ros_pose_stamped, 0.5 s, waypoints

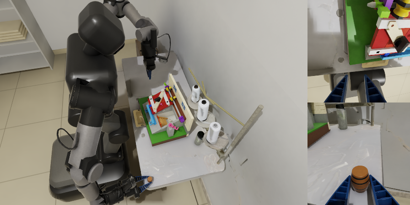R 144 -421 23, 95 20 -23, 21 -98 0, 29. L 278 151 228, -2 -24 -97, 6 -97 24, 25. Camera 115 -677 1085, 14 58 -80, 97 -23 0
right_pose: {position: {x: 0.1439, y: -0.4206, z: 0.0227}, orientation: {x: -0.782, y: -0.081, z: -0.615, w: 0.066}}
right_gripper: {position: 0.0292}
left_pose: {position: {x: 0.2783, y: 0.1509, z: 0.2281}, orientation: {x: 0.992, y: 0.030, z: -0.014, w: 0.123}}
left_gripper: {position: 0.0251}

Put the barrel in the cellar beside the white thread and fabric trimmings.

right_pose: {position: {x: 0.1475, y: -0.4128, z: 0.0571}, orientation: {x: -0.789, y: -0.068, z: -0.605, w: 0.079}}
right_gripper: {position: 0.0000}
left_pose: {position: {x: 0.2783, y: 0.1511, z: 0.2281}, orientation: {x: 0.992, y: 0.030, z: -0.014, w: 0.122}}
